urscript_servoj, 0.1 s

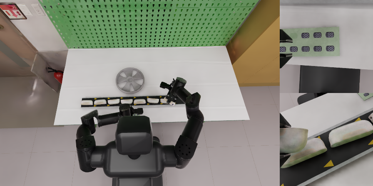R joints -71 -31 108 -52 -36 37 63, 482 -295 116, -25 14 -96, 87 -41 -29, 38. L joints -41 24 -85 -99 -6 77 -49, 344 70 54, 0 -2 -100, -100 -6 0, 19. Camera -23 -20 1427, 40 -1 -92, 0 -100 1
servoj([-1.2410, -0.5473, 1.8848, -0.9024, -0.6357, 0.6408, 1.0924]) # right
rq_move(161) # right
servoj([-0.7232, 0.4154, -1.4915, -1.7282, -0.0999, 1.3432, -0.8595]) # left
rq_move(208) # left

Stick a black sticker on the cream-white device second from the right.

servoj([-1.2939, -0.6246, 1.9961, -1.0088, -0.4495, 0.4990, 1.0073]) # right
rq_move(255) # right
servoj([-0.7157, 0.4119, -1.4981, -1.7151, -0.1022, 1.3429, -0.8550]) # left
rq_move(207) # left
